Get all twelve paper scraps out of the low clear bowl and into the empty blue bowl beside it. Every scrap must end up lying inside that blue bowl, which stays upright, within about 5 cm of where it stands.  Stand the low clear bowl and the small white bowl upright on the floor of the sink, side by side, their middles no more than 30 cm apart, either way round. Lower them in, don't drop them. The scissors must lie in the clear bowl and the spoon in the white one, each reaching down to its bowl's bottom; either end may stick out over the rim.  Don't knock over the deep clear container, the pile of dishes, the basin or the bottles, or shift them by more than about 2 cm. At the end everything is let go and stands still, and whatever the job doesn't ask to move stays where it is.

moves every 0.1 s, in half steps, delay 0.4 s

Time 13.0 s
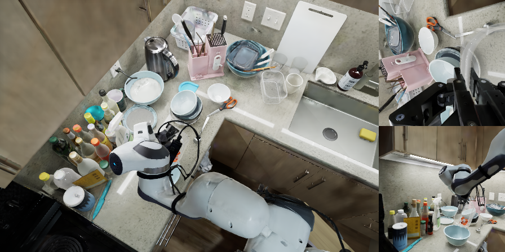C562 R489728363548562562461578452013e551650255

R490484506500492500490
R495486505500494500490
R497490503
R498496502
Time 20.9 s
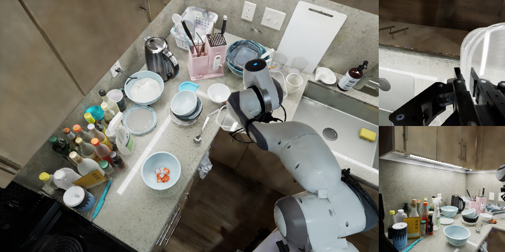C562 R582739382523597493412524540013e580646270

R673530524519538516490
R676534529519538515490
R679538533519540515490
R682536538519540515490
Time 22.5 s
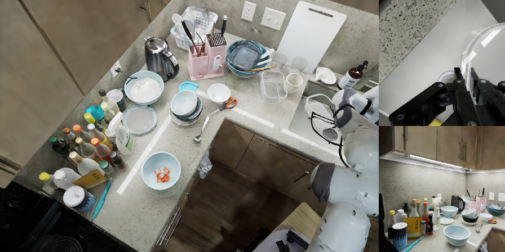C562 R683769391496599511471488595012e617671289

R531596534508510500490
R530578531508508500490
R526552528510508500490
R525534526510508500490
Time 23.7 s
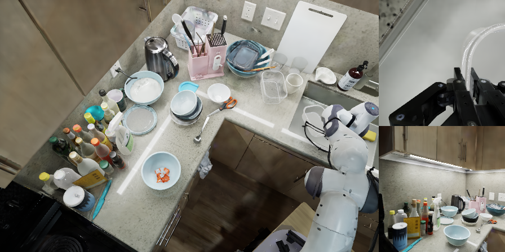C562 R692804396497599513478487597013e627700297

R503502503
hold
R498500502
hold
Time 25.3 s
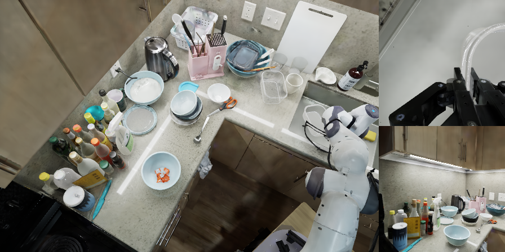C562 R693807398496599516481484597013e628702296

R492532510
R494524509
R496520507
R499518506
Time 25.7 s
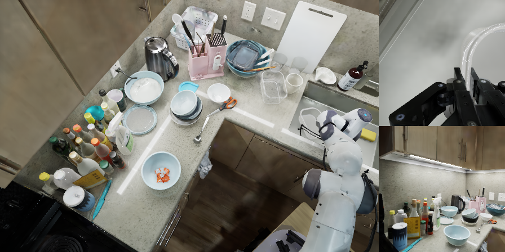C562 R691815398496599516481484597013e628707297

R499518506
R501520504
R501522504
R503516503
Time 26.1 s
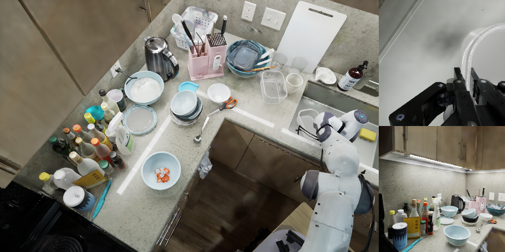C562 R690820398496599516481484597013e628711297

R503510503
R504508499
R502508498
R502508498
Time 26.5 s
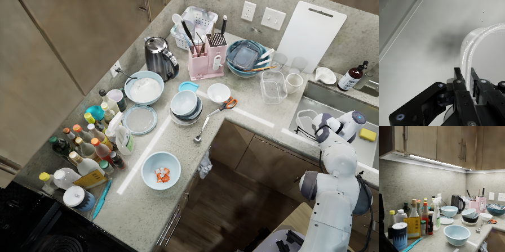C562 R690822398496599516480484597013e628713297

R501508496
R501508496
R499508496498500500524
R499508496498500500524
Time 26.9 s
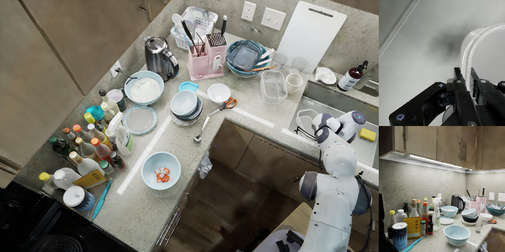C562 R690823399497599516480483597012e628714297

R499506496498500500523
R500502498500500500514
R502492502
R503486505
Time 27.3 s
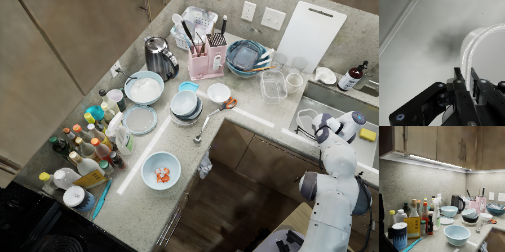C562 R690823399497599517481483597013e628715297

R501488504
R500490502
R498494500
R498496498
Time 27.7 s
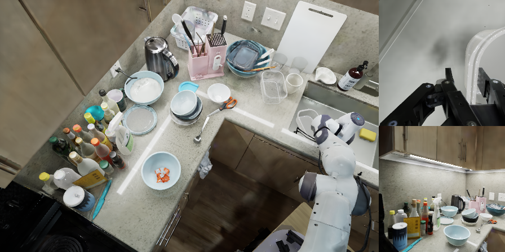C562 R690825398497599516481484597036e628716297

R498496498
R498496498
R498496498
R497498495
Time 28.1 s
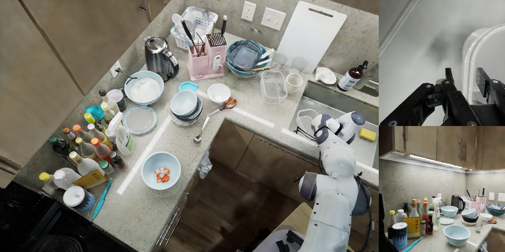C562 R690824399497599516481483597036e628716297

R497500495
R497500493
R497500495
R497500497
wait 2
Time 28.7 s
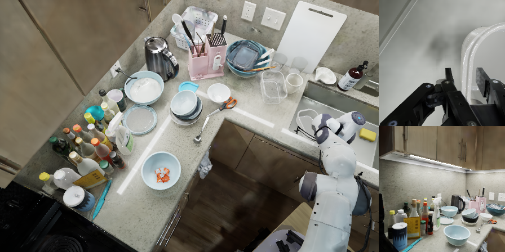C562 R691823399497599517481483597036e628716297

hold
hold
hold
R500488500
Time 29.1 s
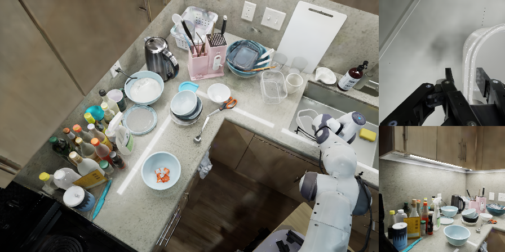C562 R690823399497599516481483597036e628715297

R500474500
R502446500
R502422500
R501388496
R500364492
R495336485494496501500
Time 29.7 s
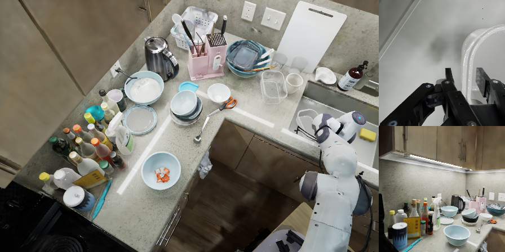C562 R690822399496599516481483597036e628713297

R490318479492496500500
R472314479494496501500
R453318479494498501500
R420346484495498503500
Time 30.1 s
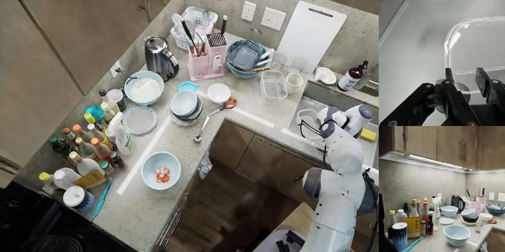C562 R691810402497598519482481596036e627705297

R396374489497500503500
R363412498500500502500
R341442504500500500500
R328470511504502499500
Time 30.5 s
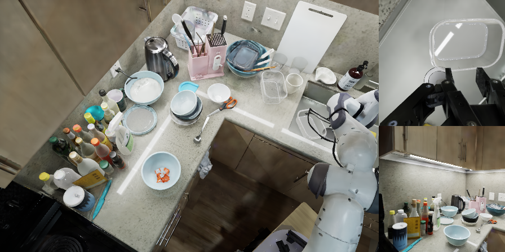C562 R689782403497598520480479596036e623687295

R324488516507502497500
R326500519509502498500
R327502521511502498500
R330500528512504501500
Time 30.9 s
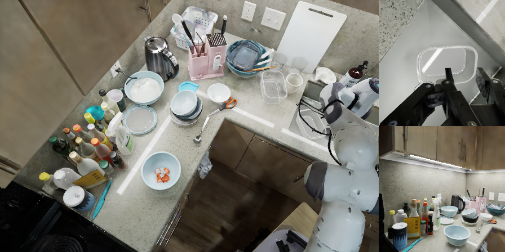C562 R669765406493597522479477595036e613672291

R329496532512504501500
R330492536514504501500
R332492539514504501500
R331492542514504503500
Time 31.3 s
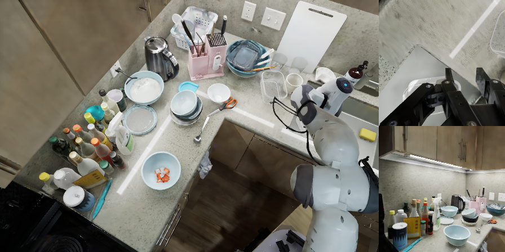C562 R636765411493596526478473594036e598663289

R332494545514504503500
R333496549514504503500
R335498552514504501500
R347504554514504501500
